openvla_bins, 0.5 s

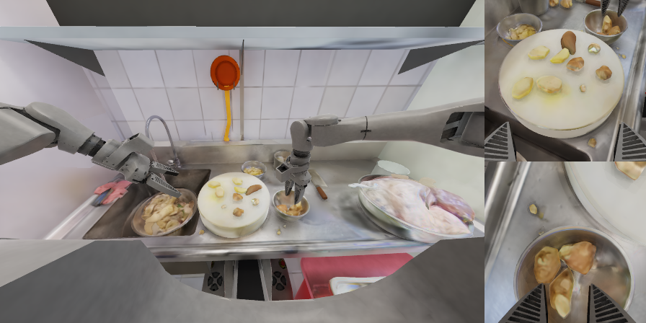R 234 168 637, 7 83 56, -41 -48 77, 49. L -254 85 525, 57 50 65, 43 50 -75, 119. Base. Camera 617, -1 -84 -55

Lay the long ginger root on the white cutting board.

149 103 131 119 144 107 111 128 128 128 128 128 128 252 128 128 128
